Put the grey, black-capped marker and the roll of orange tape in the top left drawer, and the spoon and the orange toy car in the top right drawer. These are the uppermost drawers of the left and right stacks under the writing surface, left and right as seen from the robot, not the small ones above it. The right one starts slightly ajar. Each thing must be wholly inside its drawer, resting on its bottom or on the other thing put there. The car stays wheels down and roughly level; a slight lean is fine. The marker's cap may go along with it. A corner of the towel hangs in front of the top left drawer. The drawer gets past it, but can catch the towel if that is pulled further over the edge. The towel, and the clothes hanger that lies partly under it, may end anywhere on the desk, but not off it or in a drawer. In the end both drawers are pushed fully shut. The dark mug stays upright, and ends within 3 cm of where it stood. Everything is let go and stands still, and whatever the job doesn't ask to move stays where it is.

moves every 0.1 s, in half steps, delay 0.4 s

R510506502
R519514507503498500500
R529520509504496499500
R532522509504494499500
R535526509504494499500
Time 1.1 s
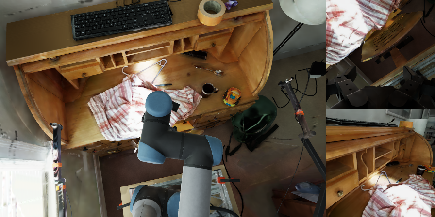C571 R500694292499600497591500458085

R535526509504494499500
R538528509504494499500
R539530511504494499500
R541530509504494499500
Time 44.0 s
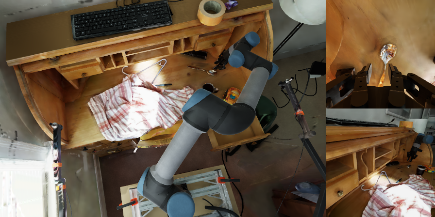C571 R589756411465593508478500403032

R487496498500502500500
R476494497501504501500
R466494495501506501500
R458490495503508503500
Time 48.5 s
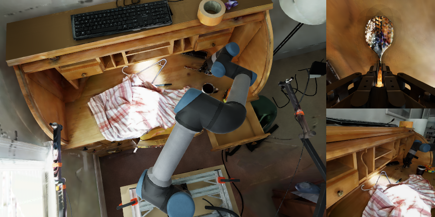C571 R567770412461591513467499406007

R521442500
R521442500
R520446501
R517454501
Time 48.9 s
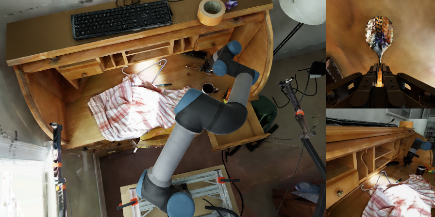C571 R568765411461591512467498406007

R515464502
R513472502
R513476502
R511478503
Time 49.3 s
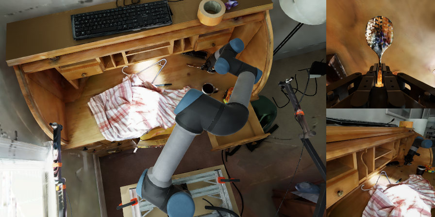C571 R569761410461591512467498406007

R511480503
R511482503
R507486502
R504492502
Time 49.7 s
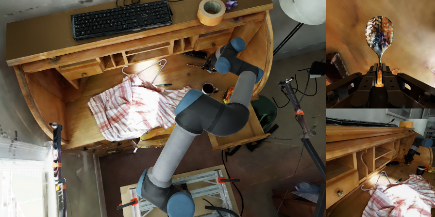C571 R569759410461591512467498406007

hold
hold
R499504499
R499504499
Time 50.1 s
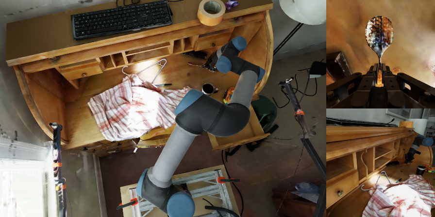C571 R570757411461591513467500406007

R499504499
R499504499
R499504499
R499504499
R499504499
hold
R499498490
R498490480
R497484470500502497493
R499476466
R499472460
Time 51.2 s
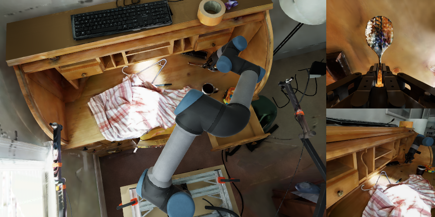C571 R571756411462591513467500406007

R499470460
R501470459500504497493
R501470459
R501470459
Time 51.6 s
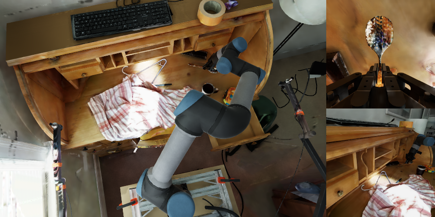C571 R570755407462592513466500406007

R500470457500504497493
R500470457
R500470457
R500476467502502496493
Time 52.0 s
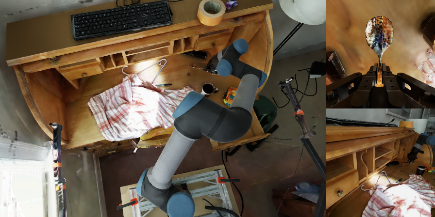C571 R570753402463592514466500406007

R500476467
R502476466
R502476463500502497493
R502474460
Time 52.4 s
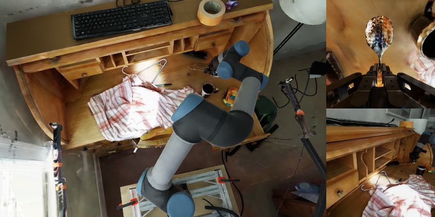C571 R570750398464592514465500407007

R502474458500504497493
R502472458
R501472456
R501474459502504496493
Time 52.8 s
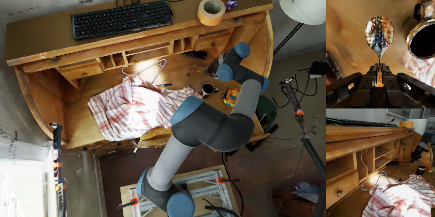C571 R570747393465593514464501407007

R502476458
R505478458
R507480456
R505482455
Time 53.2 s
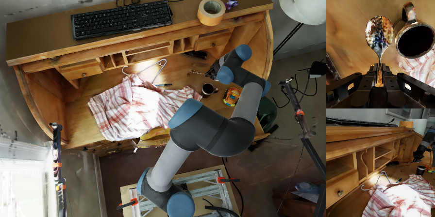C571 R570744388466593515463501407007

R505482455500502497493
R507482454
R507482454
R508484455500504497493
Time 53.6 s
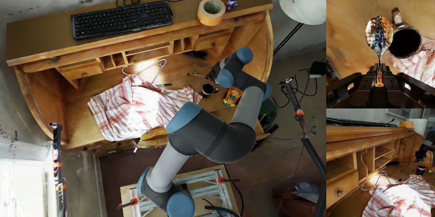C571 R570742383467593515462502408007

R510488454
R511490452
R511492452
R513492451
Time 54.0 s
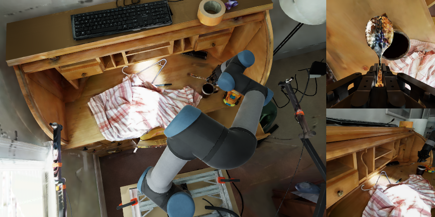C571 R571740377468593515461502408007

R514492453501502499493
R511494458
R512496460
R515500460
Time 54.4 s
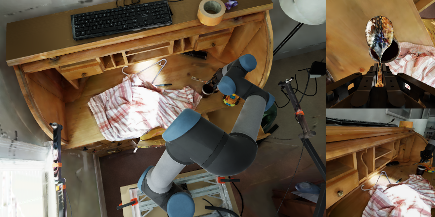C571 R572740371468594516460502408007

R517502458
R518504457500502497493
R518506454
R518506454
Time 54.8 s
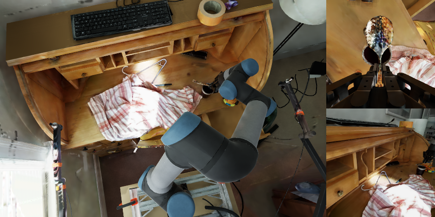C571 R573739366469594516459502409007

R517506458
R518508460500502500493
R519510461
R519512461
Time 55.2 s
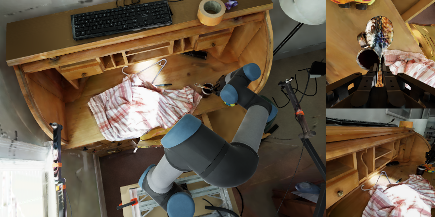C571 R575740362469594516459502409007

R522514462
R522516462
R522516462
R522516462500502500493
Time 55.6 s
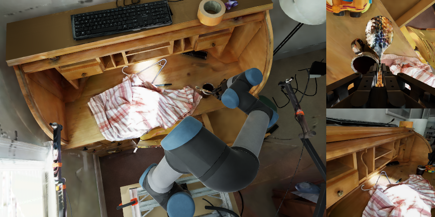C571 R577741356469594516458502409007

R517512468
R519514470
R520516471
R522520470
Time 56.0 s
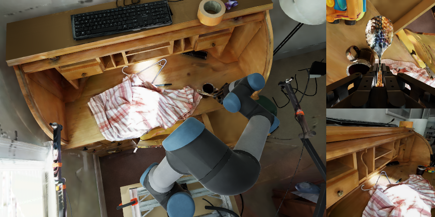C571 R579743351469594516458502409007

R523522469501500501493
R523524466
R523524466
R523526466
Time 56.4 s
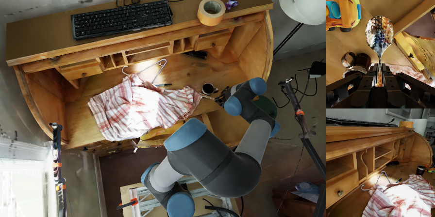C571 R581745348469594516457502410007

R523526466500502503493
R525526467
R525528467
R525530467
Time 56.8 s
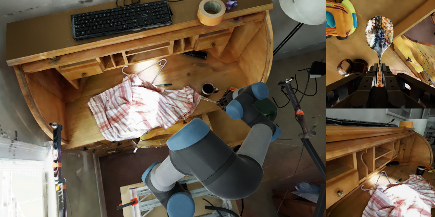C571 R584748343469593517457502410007

R525530467
R523532466
R523532466
R523532466
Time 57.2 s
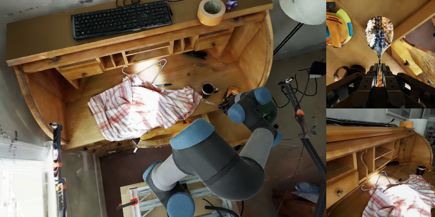C571 R587751339468593517457502410007

R523532466500500503493
R519526473
R519526473
R520526474
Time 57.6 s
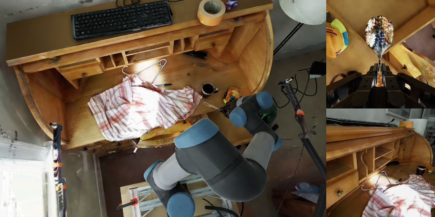C571 R590754335468593517457502410007

R520528471
R522532470
R523532469500502503493
R525534467
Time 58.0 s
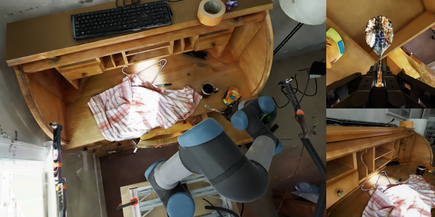C571 R592757332467593517457501410007

R525534467
R523532469
R523534472
R523536474
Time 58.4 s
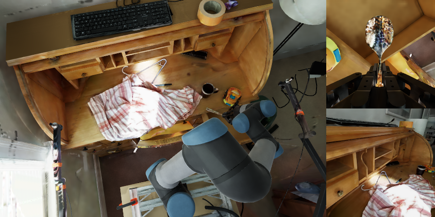C571 R594760329467593517457501410007

R525538477499500501493
R527540479
R525542480500502503493
R525542480
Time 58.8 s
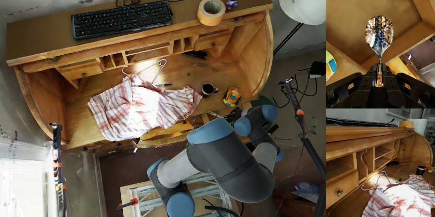C571 R598764324466592518456501410007

R524536484
R523538490
R523540496500502503493
R523542501
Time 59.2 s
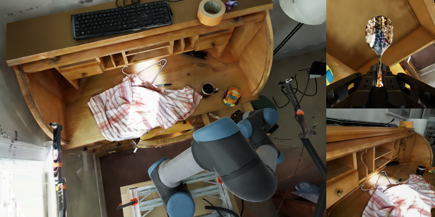C571 R601768322466592517456501410007

R522544504
R524544506499504501493
R525546507
R519536507
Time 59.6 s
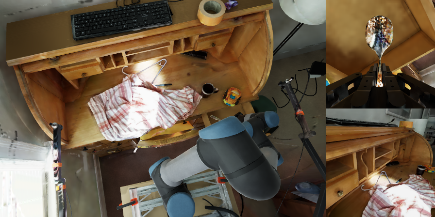C571 R603773320465592518455500411007

R519534510
R519534515500504500493
R517538519
R518540524
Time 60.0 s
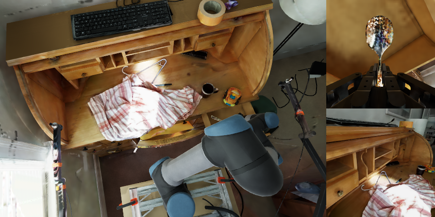C571 R606778321465592518454500411007

R517542525501504501493
R517542528
R517542528
R513532523
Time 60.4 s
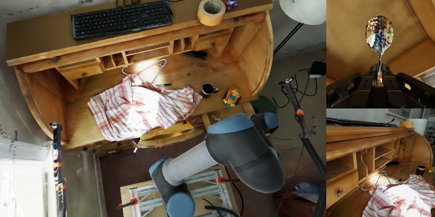C571 R607781322465592518453500412007

R513532523500504500493
R513534523
R513536526
R514540528
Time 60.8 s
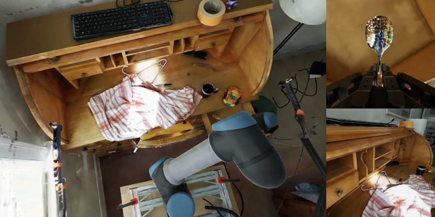C571 R610786324465592519452500412007

R514542528501504501493
R515542529
R514542528
R512542529
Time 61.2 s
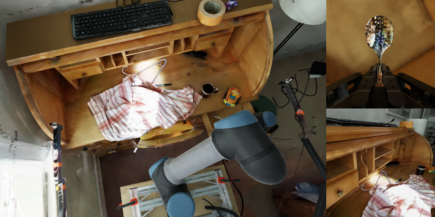C571 R611789327465592519451500413007

R511542528
R511540528
R510538526
R509536525
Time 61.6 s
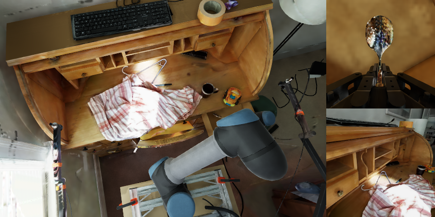C571 R613795330465591520450500414007

R507534523
R505526517
R505524517
R503522516
